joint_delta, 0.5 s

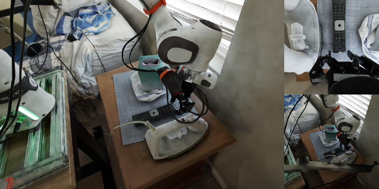R joints -3 53 -13 -105 13 140 -16, 512 -168 16, -28 3 -96, 12 99 0, 70. Camera 295 -491 542, 16 65 -74, 91 -38 -14

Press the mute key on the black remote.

R497377509330517633464446
